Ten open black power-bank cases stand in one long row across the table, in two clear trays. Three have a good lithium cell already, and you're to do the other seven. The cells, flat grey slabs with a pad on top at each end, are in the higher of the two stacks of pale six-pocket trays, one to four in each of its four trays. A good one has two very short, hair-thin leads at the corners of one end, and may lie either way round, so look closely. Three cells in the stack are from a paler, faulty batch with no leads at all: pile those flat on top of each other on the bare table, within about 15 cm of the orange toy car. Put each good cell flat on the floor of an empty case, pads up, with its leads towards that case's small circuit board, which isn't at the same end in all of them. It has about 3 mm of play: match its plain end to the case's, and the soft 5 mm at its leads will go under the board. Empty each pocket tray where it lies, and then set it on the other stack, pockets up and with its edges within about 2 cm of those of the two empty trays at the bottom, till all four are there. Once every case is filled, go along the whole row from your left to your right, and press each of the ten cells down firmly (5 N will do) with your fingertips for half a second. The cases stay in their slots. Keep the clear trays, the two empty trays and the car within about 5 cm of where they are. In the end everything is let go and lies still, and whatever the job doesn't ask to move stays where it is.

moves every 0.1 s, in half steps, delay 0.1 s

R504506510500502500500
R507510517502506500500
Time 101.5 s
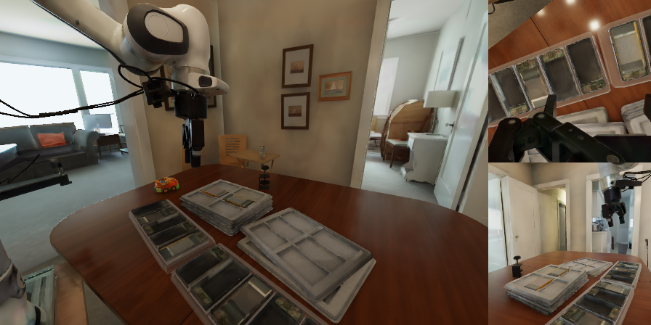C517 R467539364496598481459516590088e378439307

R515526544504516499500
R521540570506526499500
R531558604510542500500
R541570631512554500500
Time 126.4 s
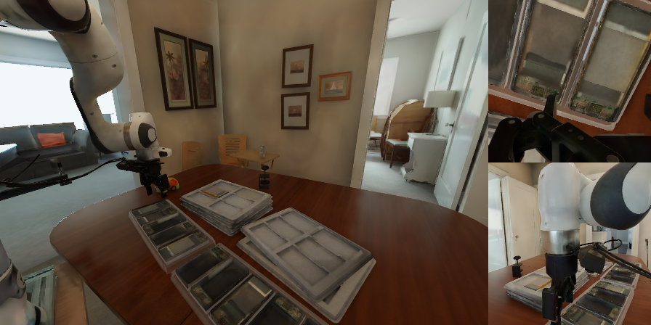C517 R409594439505600498410505543088e404452351

R617484538499392506500
R608496544497390509500
R607504550498390511500
R612506555497390509500
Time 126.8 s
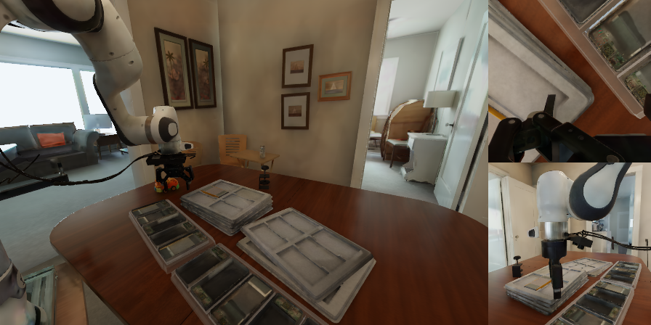C517 R429590443503600499401503489088e412454349

R619508560497392509500
R625510563497396507500
R617518562497414505500
R607524560498428502500
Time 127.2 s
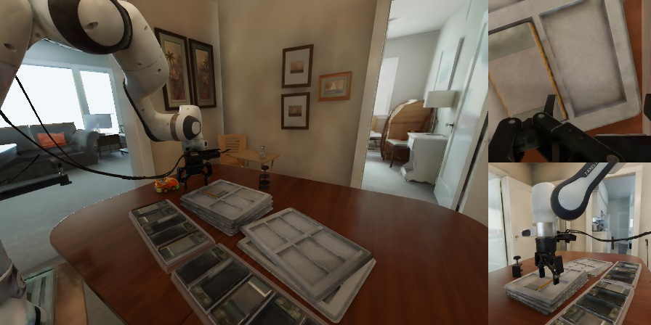C517 R448590449500600497420498440088e424462351

R583536554498454502500
R564542549500474502500
R538540538500486500500
R523536529500492498500
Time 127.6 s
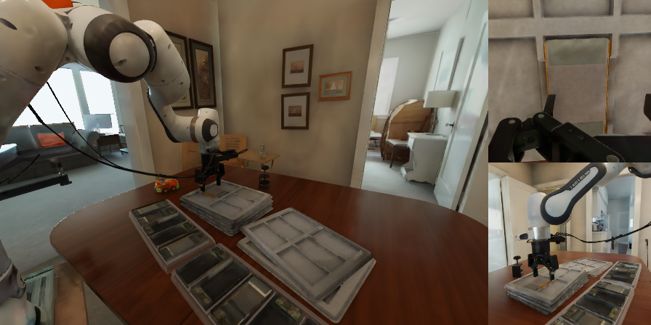C517 R461594454499600496436496423088e432471354

R511524519500494498500
R504512515499496496500
R502504512501496494500
R502500512501496494500
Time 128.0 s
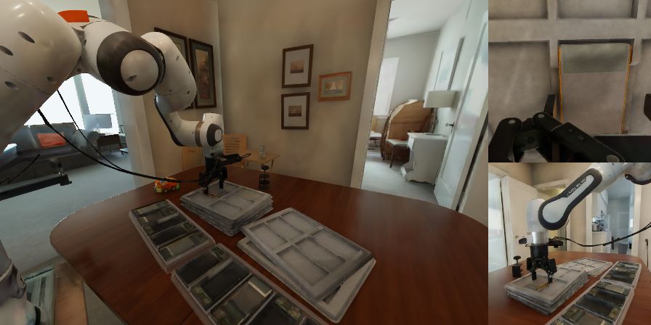C517 R463598455497600496437495423088e435476356

R502498510501496494500
R500498510501496494500
R500500510
R499500508
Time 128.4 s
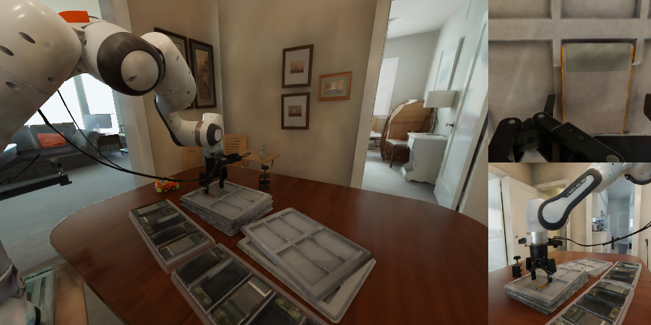C517 R463598456498600496438496422088e435476356

R503500504
hold
R504500499
hold
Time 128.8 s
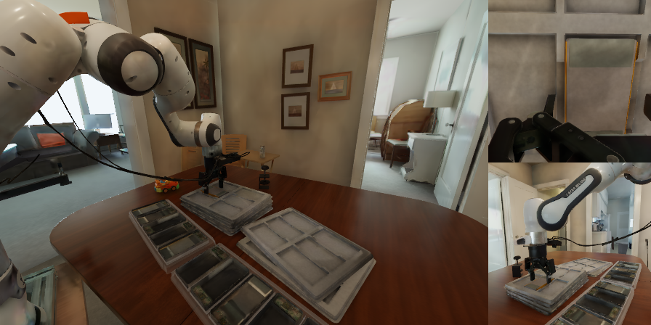C517 R463598457500600496439497421088e434476357

hold
hold
hold
hold
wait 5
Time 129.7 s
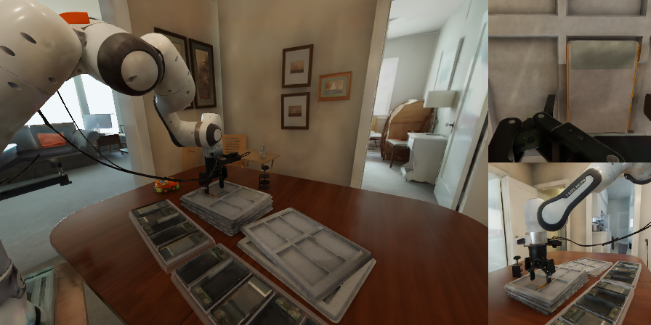C517 R463598457500600497438497422088e434476357

hold
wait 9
R500500500500500500460
R500500500500500500460
R500500500500500500460
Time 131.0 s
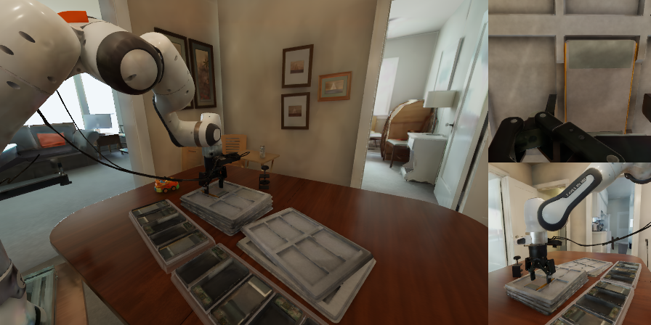C517 R463598457500600497438497421081e434476357

R500500500500500500469
R500500500500500500478
R500502498498500502484
R500502498498500502484
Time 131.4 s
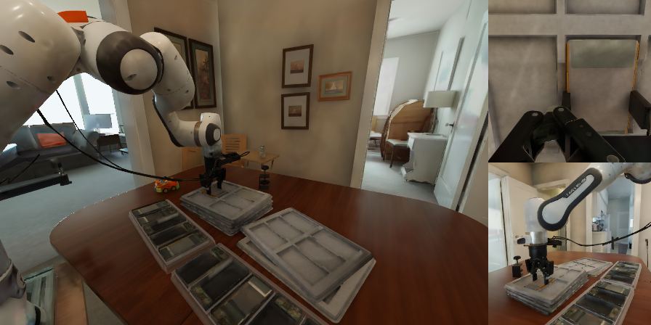C517 R463598457500600497438498421061e434475357

R500502498498500502484
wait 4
R500488498
R500476498
R500456502500502502490
R499438506502504500490
R477434520502522500490
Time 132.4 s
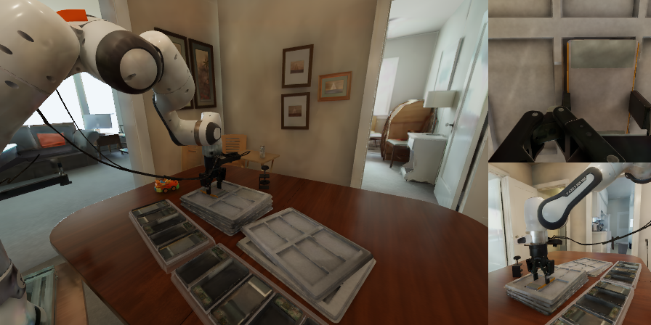C517 R463596456500600495438496422061e434475357

R454440530502540500490
R426454542500568500490
R405468552500590500490
R399480554500604500490
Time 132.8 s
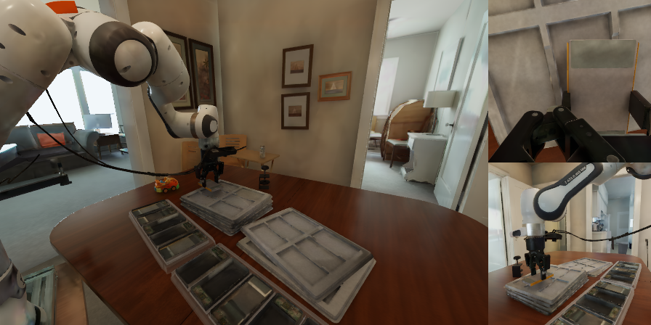C517 R457590459498600496422496438062e430472357

R405486553500610498490
R411488553500614498490
R418488556502616498490
R415498562502614498490
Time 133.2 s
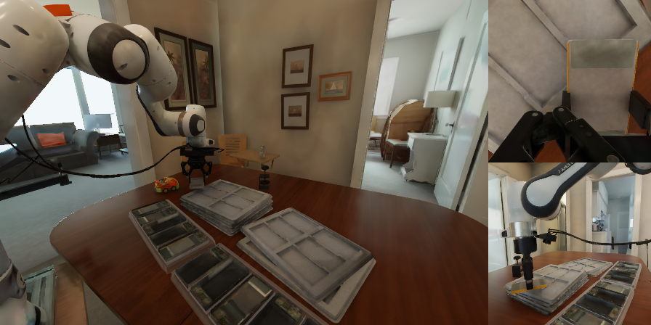C517 R440590466495600495401494489062e423471362

R411506565504612497490
R415530564504584497490
R423550561504558497490
R447564551504532497490
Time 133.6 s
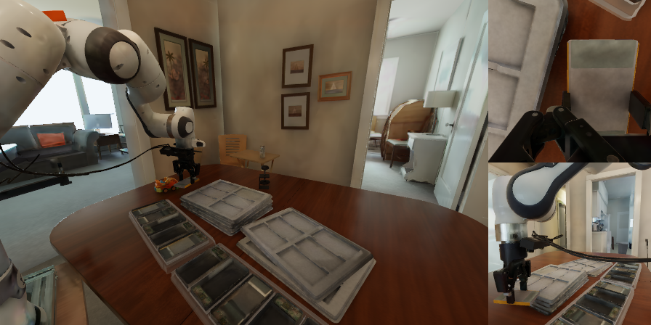C517 R426592472494600497408496539062e416472368

R470572543506518499490
R493562535506510499490
R507548531506506499490
R511534531506504497490
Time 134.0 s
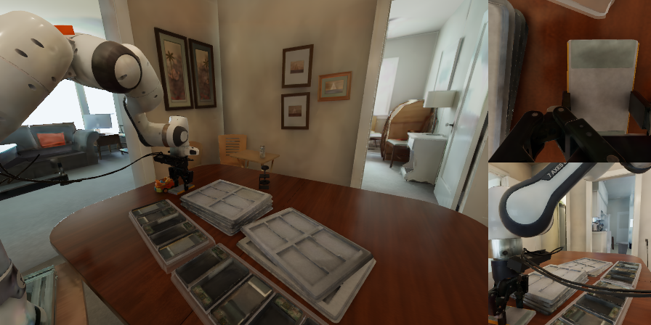C517 R419602474493600497412495547062e414476372

R509526531506502497490
R505522530506502497490
R503522530505500495490
R504516528505500495490
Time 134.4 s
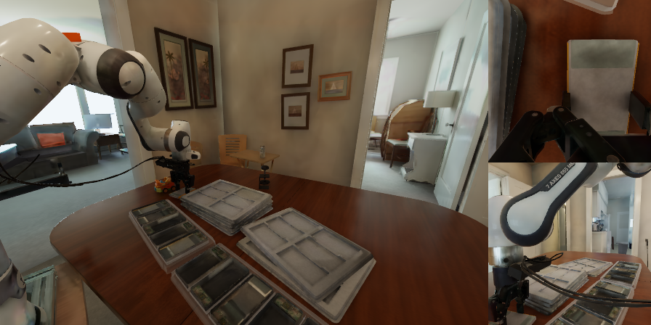C517 R420607475492600497413495548062e415479374

R504510528505500495490
R504504528505500495490
R506502527505500495490
R506500527505500495490
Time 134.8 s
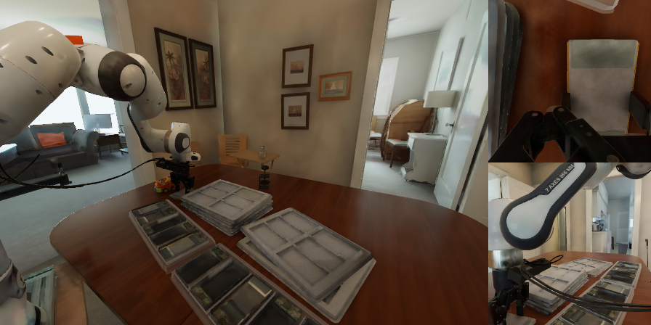C517 R420608475492600497413495548062e415480375

R505502521505500495490
R502502514
R501504506
hold
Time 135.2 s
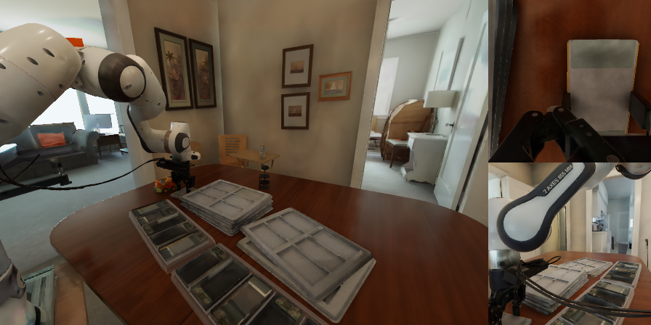C517 R420608478494600499412495548062e414481376

hold
hold
hold
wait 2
R500498498500500500514
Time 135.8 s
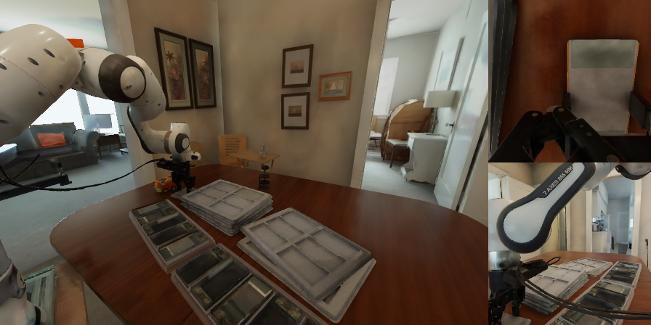C517 R421608478495600500412496548062e413481376

R500498498500500500511
R500498498500500500511
hold
hold
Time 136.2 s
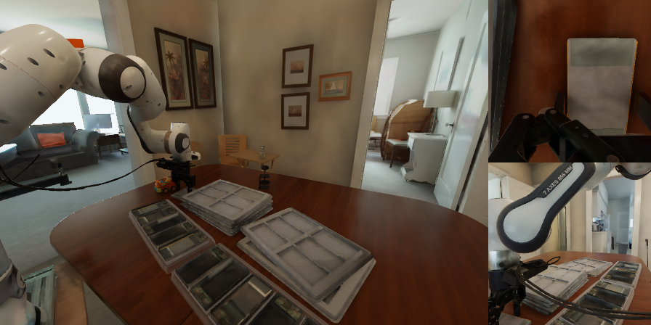C517 R421608479495600500412496548073e413481376

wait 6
R499486496
R499472496
R514436488498504500500
R527404478498506500500
R565392451498508498470
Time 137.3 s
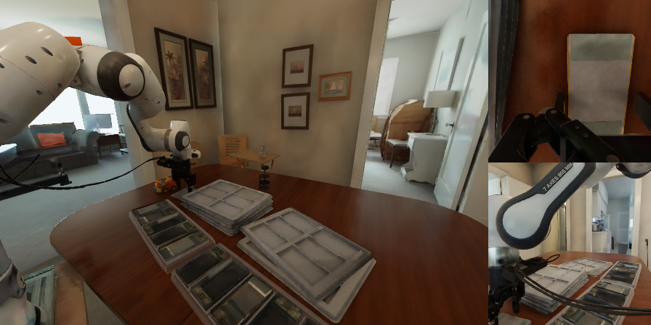C517 R422604479496600501413496549072e413479374

R598394426498512500470
R626426401498514500472
R640456389498512502482
R644482384498510502492
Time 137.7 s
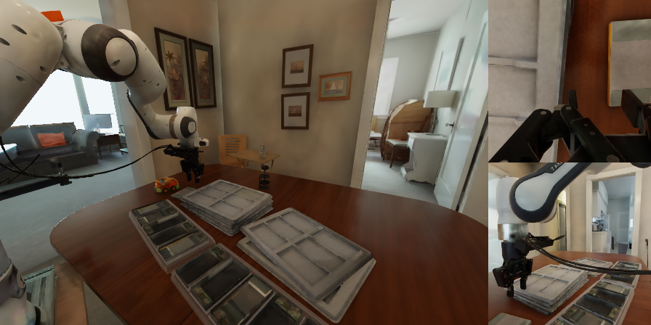C517 R439590472500600501416499555046e416470366

R645494390498510502500
R634500402500508502500
R624504414502506502500
R601514431
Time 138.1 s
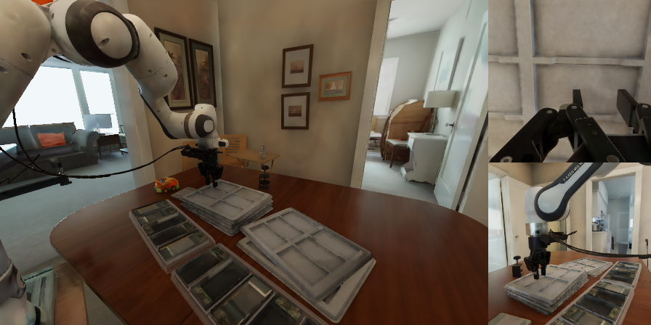C517 R464589455501600499420502560042e422466358

R582522444
R549532466
R524540484505498503500
R504540499505498505500
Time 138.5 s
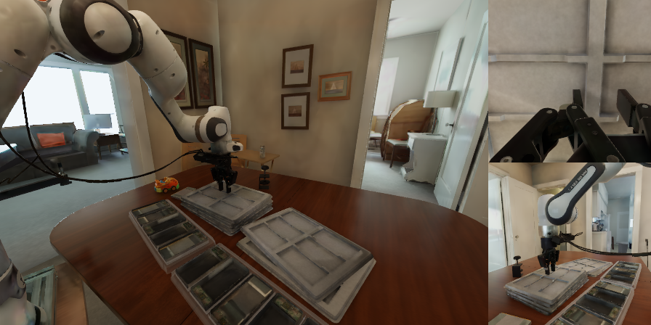C517 R478592446502600499421503562042e426466355

R497538507505498505500
R497528509503498504500
R499518508
R501510508
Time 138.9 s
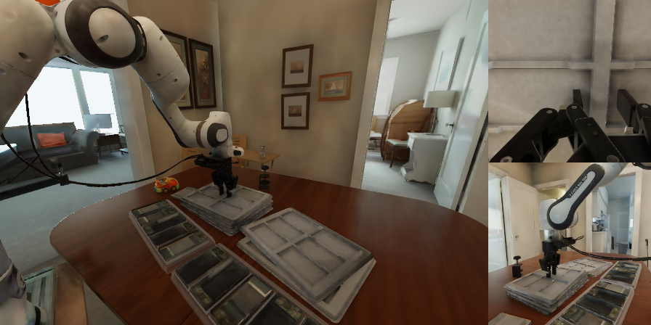C517 R477596445502600499421502562042e427468356

R502506510
R502506510
R502506510
R501506508
R501506508
